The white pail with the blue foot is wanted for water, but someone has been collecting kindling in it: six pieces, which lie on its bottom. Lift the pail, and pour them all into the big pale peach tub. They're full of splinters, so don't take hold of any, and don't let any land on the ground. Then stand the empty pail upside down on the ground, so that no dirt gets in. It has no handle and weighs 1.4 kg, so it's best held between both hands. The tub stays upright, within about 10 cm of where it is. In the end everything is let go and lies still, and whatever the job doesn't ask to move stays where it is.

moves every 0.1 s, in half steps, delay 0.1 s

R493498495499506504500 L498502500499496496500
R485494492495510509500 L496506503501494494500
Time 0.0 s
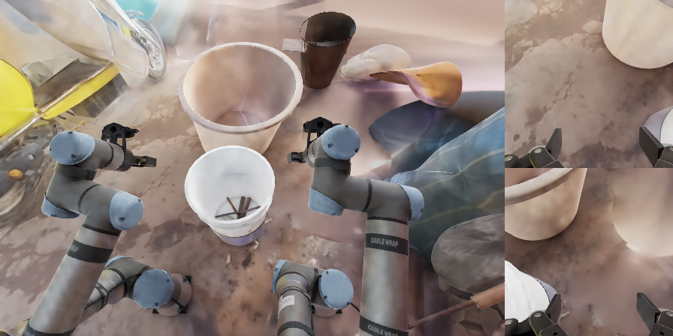C556 R546664363498588548600502500087 L400666363501588547600500498088

R469488484490522516500 L494512503500488486500
R456480478487530522500 L491518505501482480500
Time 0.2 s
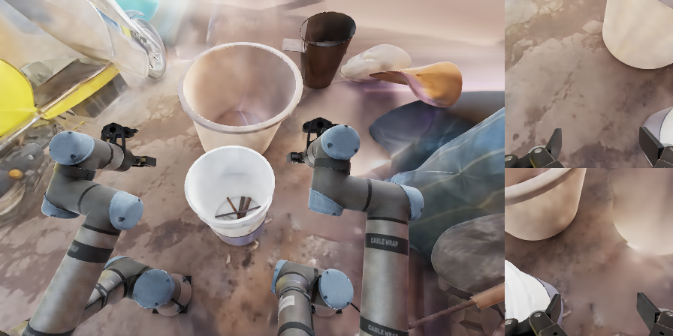C556 R544664362497588547600505497087 L400667363501588547600499500088

R441472470480542529500 L489524508500474472500
R428466464477552534500 L485530510499470468500
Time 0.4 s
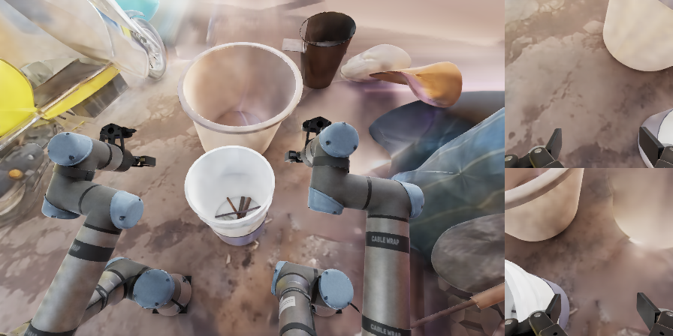C556 R542663361496590544599509490087 L399668363504588547600494504088

R417462458473558538500 L484532513501466464500
R410460455472564541500 L482534513500464460500
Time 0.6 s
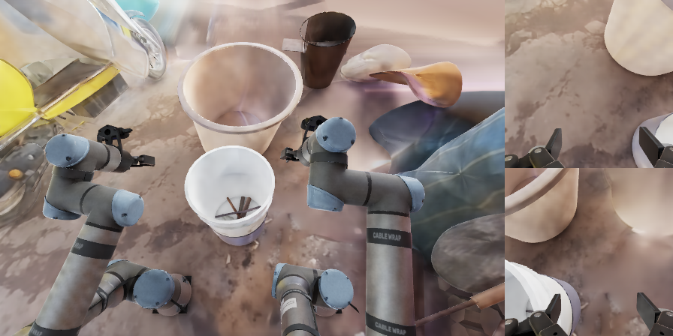C556 R537661359494591540596516479087 L398669364507588547599487510088

R406462453470566541500 L480536513500462460500
R404464452470568541500 L480536513500462458500
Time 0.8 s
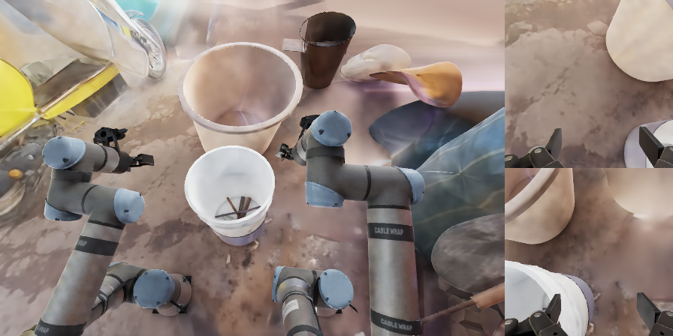C556 R533659357491593537593521468087 L398671364509587548597481516088

R402468452467568539500 L478536513500462458500
R402474452467568539500 L477536511500464458500
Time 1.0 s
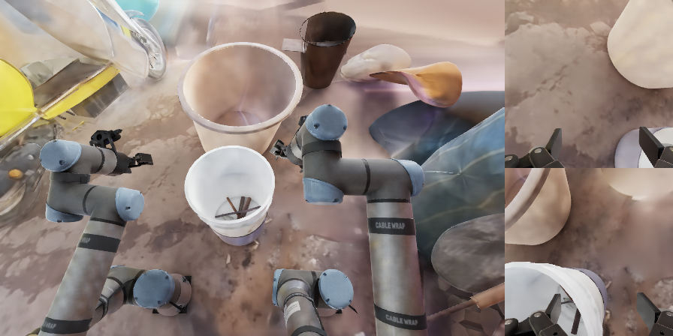C556 R526656353487594531583527451087 L396674365514586549592471525088

R400480452465566540500 L477536511500464458500
R400484452465566538500 L477536511500464458500
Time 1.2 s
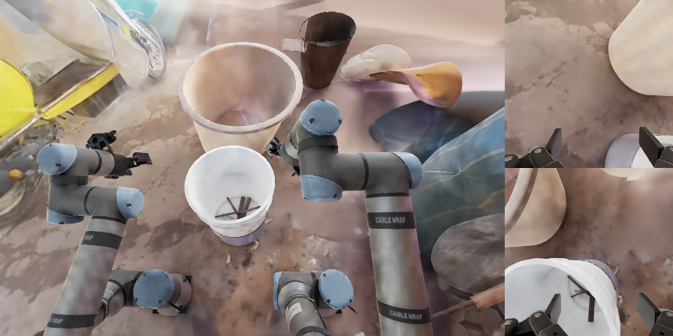C556 R520655350484595526572530438087 L395676366518585550587463532088

R398488452463568538500 L477536511500464458500
R398492452463568536500 L475534512500464458500
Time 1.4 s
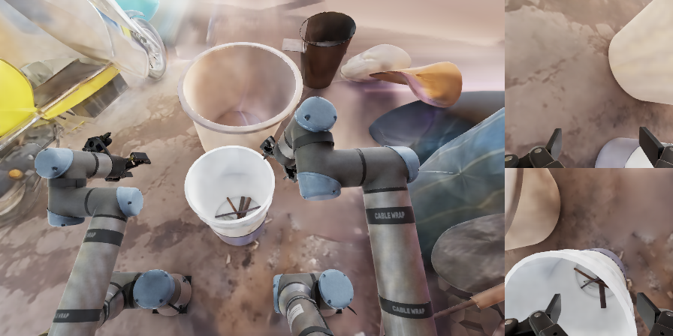C556 R514654347479595522561530427087 L394678367521583552581455539088

R394494451463568534500 L475534512500464458500
R392496451463568534500 L475534512499464456500
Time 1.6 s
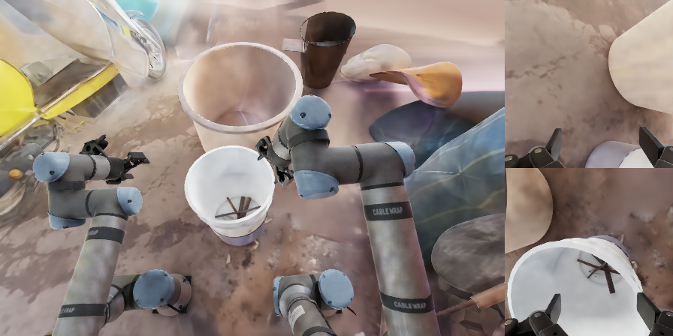C556 R509654345476595519551529419087 L393679367524581553575450543088

R387496448464570532500 L473536510499464456500
R385494446464572530500 L473536510499464454500
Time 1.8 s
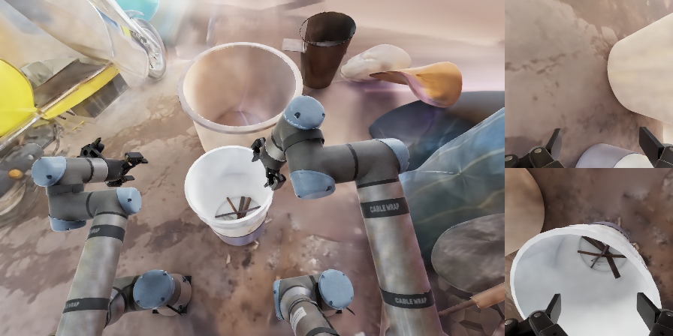C556 R501654342470594514533524409087 L391682368528578555565442550088

R382496443465572525500 L471536510499464454500
R380498441467572523500 L471536510499464454500
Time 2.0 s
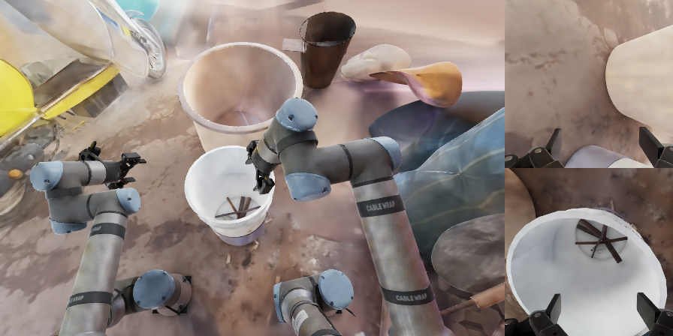C556 R494653338467594512517519403087 L389684369531576557555436554088

R381506435468568515500 L471534510499466456500
R382514429471566508500 L471534508499466456500
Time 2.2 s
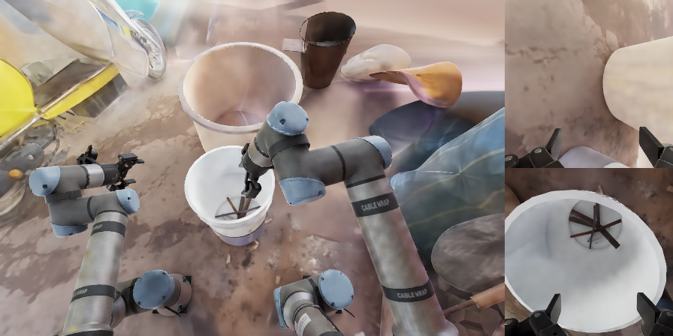C556 R487653335464593511502512401087 L387686369534573560544432558088

R387530422475564496500 L471532508500468458500
R392542415478560487500 L473530506500470460500
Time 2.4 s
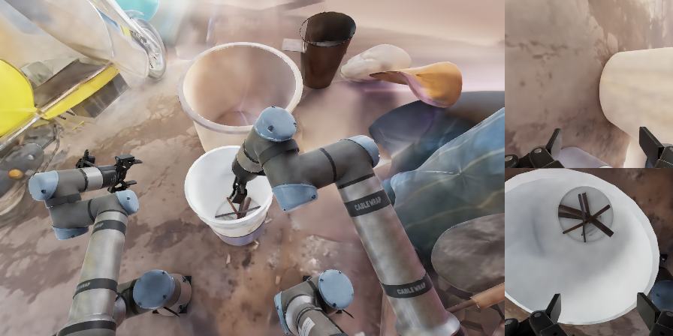C556 R480654330465593510488506401087 L386688370536570562534428561088

R404550415485554480500 L475526506499474464500
R415552418492548475500 L479524505499476468500
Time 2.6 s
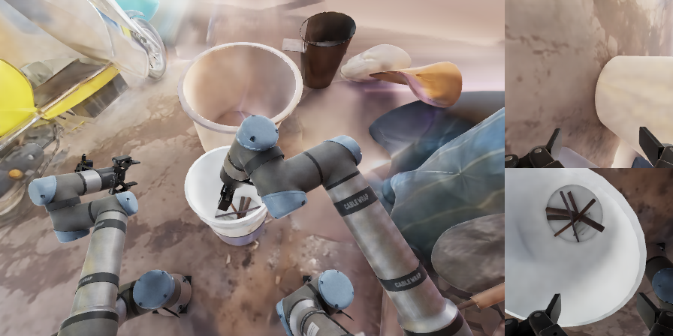C556 R474657325469595509476502403087 L384690370538566564524426563088

R431546429498538474500 L482518505498482474500
R445540441502530475500 L486514502499486480500
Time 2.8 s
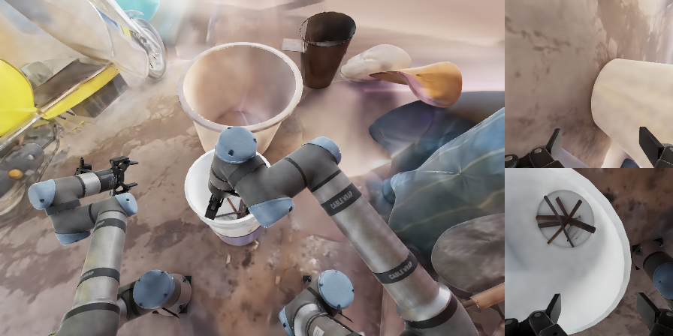C556 R470660322474596510469501405087 L383691371539565566518425564088

R464526459504520483500 L490510501500490486500
R476516475504512489500 L494506501501494492500
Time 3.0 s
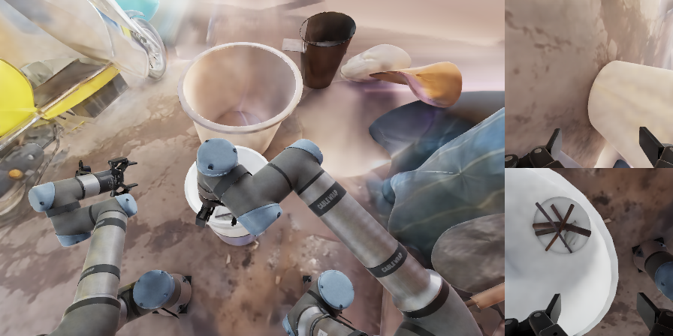C556 R466663318480597511463503407087 L382692371540563567512424564088

R488508488503508495500 L496504501499496494500
R493502495
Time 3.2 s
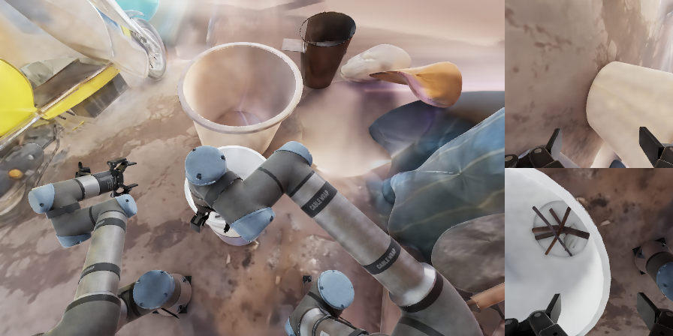C556 R465664315483598513460505409087 L382692371540562568509424564088

hold
hold
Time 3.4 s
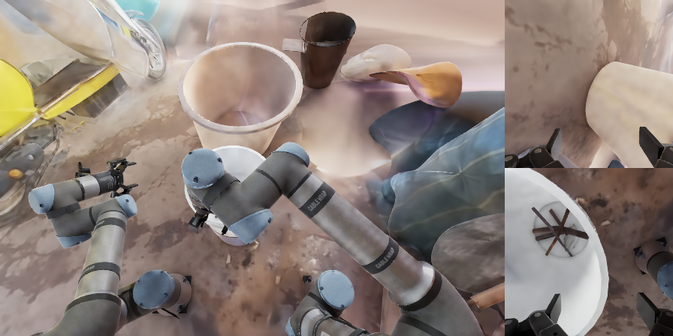C556 R464664315484598513459506409087 L382692371540562568509424565088

hold
hold
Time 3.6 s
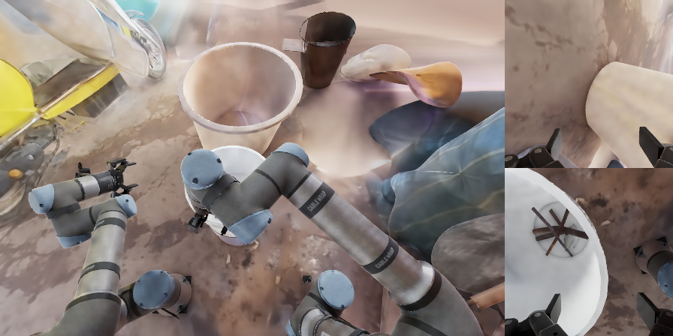C556 R464664315484598514459506409087 L382693371540562567508424565088

hold
hold
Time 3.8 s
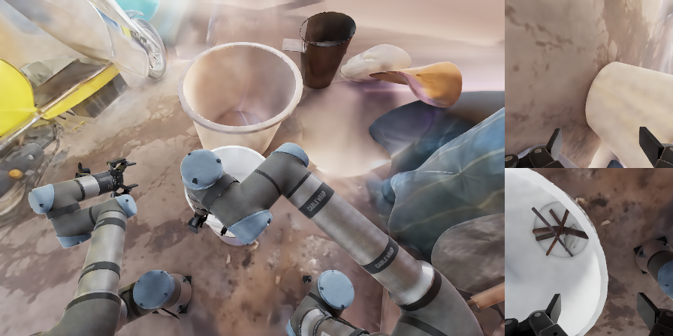C556 R464664315484598514459506409087 L382693371540562567508424565088

R500510500
R502518500
R502538500500498498500
R504554497
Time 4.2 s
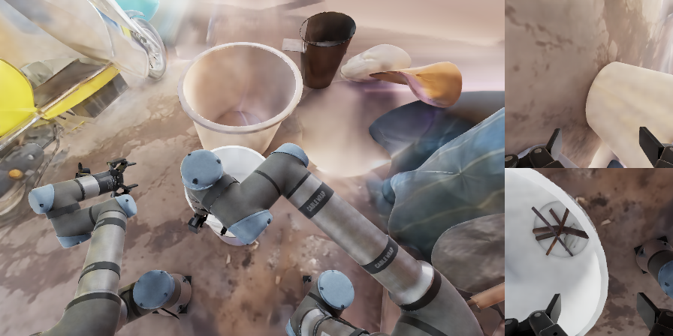C556 R464665315484598514459506409087 L382693371540562567508424565088

R504572499497500496500
R504588499497500494500
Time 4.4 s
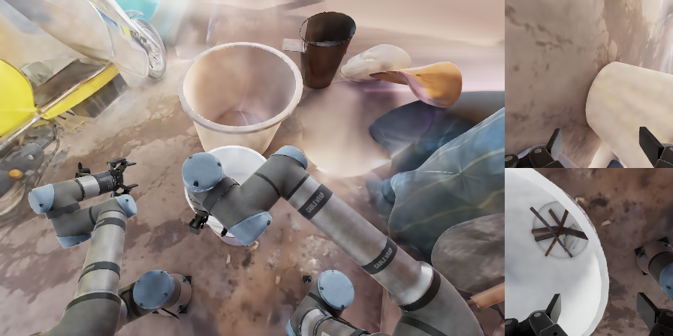C556 R464669315484598514459506409087 L382693371540562567508424565088

R504592501497500494482
R504590501497500494482
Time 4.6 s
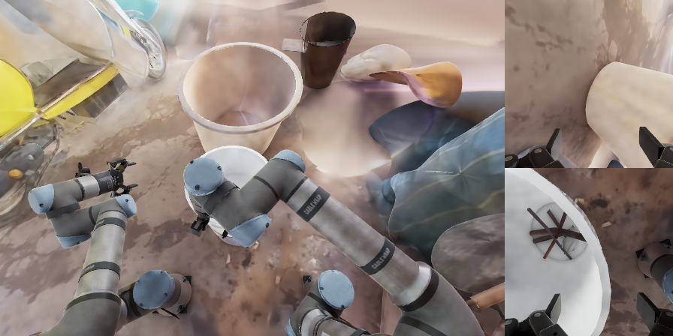C556 R464674315485598513459506409087 L382693371540562567508424565088

R504578501499500496460
R504566501499500496460
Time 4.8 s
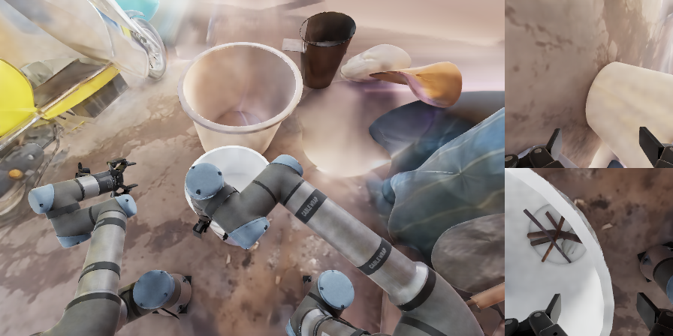C556 R464679316486598513459506409078 L382692371540562567508424565088

R504546501500500498460
R502530500500500498460
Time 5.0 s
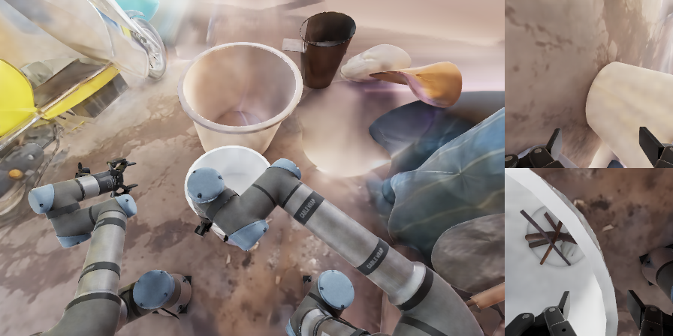C556 R465683316487598513459506409060 L382692371540562567508424565088

R502518500500500500460
R502510500500500500460
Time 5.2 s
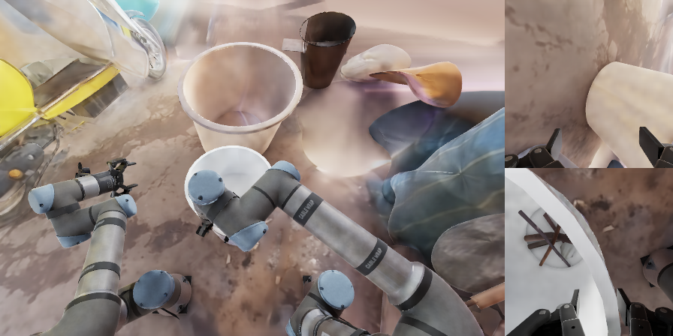C556 R465684316487598513459506409042 L382692371540562567508424565088

R502506500498500500460
R502504498498500500466
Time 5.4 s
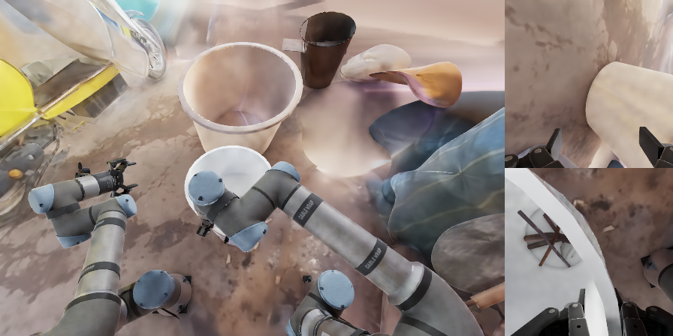C556 R465685316487598513459506409024 L382692371540562567508424565088

R502502498498500500476
R502500498500500500487
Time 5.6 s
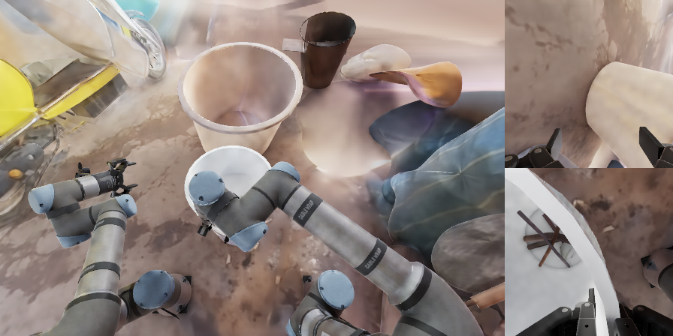C556 R465685316487598512459506409008 L382692371540562567508424565088

R502500500500500498492
R502500500500500498492
